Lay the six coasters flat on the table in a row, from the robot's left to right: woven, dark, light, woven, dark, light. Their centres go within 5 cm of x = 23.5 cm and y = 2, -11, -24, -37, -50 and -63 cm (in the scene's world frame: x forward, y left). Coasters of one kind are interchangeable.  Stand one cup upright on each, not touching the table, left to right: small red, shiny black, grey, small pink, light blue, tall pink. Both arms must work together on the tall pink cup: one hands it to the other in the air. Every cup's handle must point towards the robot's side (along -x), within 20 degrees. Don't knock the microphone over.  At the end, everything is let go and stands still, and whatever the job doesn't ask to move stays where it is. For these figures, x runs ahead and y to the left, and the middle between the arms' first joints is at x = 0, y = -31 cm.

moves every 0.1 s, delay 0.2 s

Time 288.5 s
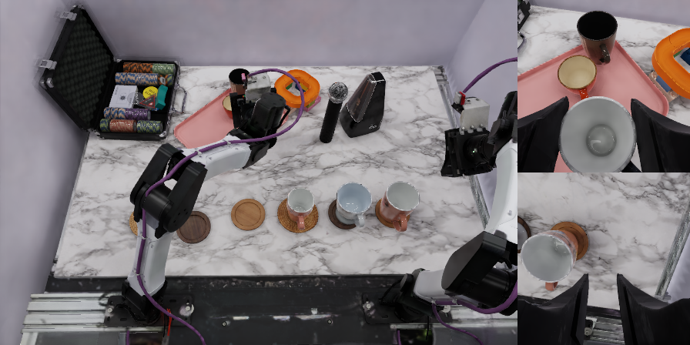C561 R613689358492588547598499519030 L498708415485528595599502515066

L516474456506525495490
L517476454506526495490
L517478454506526495490
L517481454505526495490
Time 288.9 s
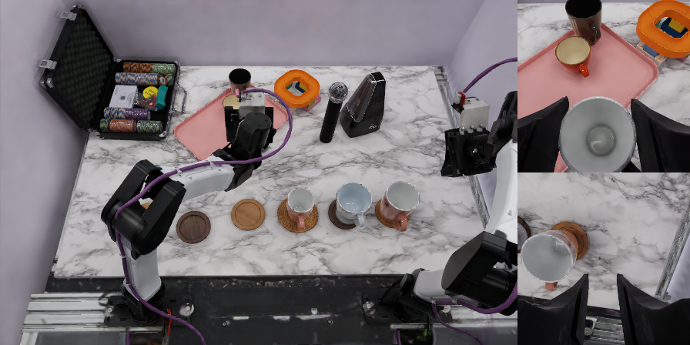C561 R613689358492588547598499519030 L498707401503529596600503496066

L517484453505526496490
L517486452505526496490
L516488451505526496490
L516490451505526496490
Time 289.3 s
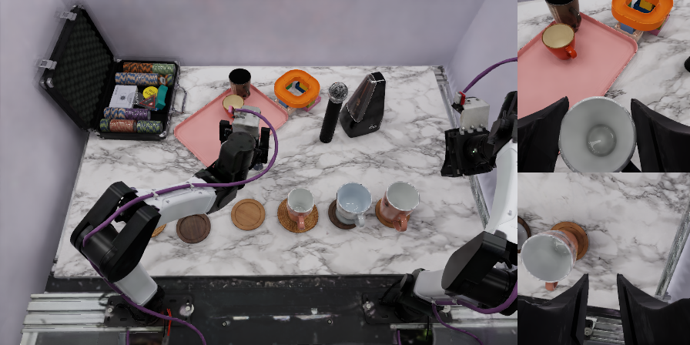C561 R613689358492588547598499519030 L498706387522528594597502477067

L516491450504526496490
L516492451504526496490
L516495450504526496490
L515498453504524496490
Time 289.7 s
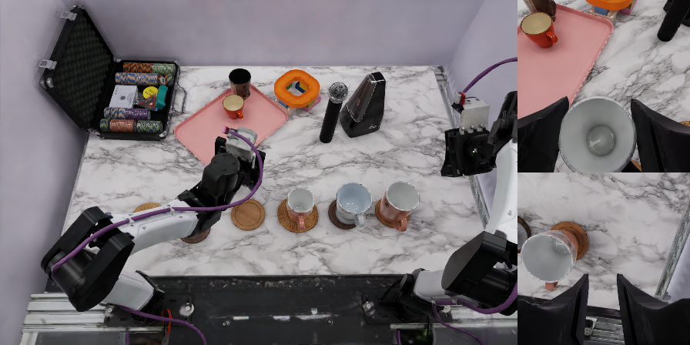C561 R613689358492588547598499519030 L498707373539527588591502459067

L514500458504522497490
L514499464503520497490
L513494475503516496490
L512496482503513496490
